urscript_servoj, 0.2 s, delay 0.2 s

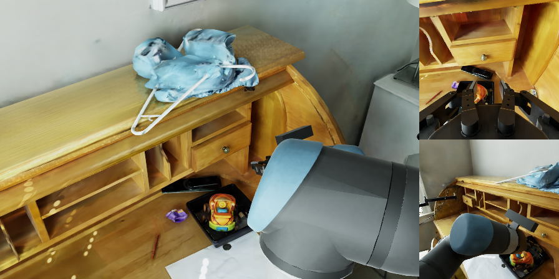R joints -222 -76 124 -173 -45 -39, 611 -135 77, 78 26 -58, 26 -96 -8, 42. Camera -105 258 798, 74 -25 -62, -33 -95 0
servoj([-3.8745, -1.3343, 2.1699, -3.0202, -0.7838, -0.6883])
rq_move(128)

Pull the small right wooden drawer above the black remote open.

servoj([-3.8463, -1.1910, 2.1408, -3.2589, -0.7390, -0.6826])
rq_move(127)
